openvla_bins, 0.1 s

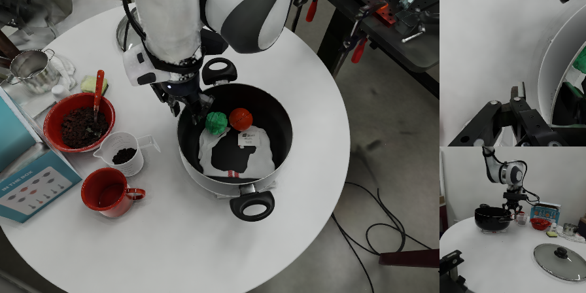R -75 -70 674, -1 46 89, 91 37 -18, 46. Camera 661, 0 -45 -89

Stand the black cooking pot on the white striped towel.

128 124 121 128 128 128 131
